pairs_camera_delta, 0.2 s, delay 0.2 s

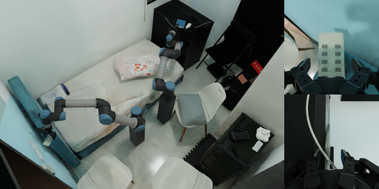R 491 -943 2923, 49 -73 48, 1 -55 -84, 42. L -831 388 1901, -13 81 58, -94 -28 18, 85. Camera 2775, 1 -55 -83

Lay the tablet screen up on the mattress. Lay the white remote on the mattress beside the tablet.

R: position x=+2 y=+2 z=+2 rotation rx=-0.2 ry=+0.0 rz=+0.1 grip=-1 | L: position x=+0 y=+0 z=+0 rotation rx=+0.1 ry=+0.0 rz=+0.1
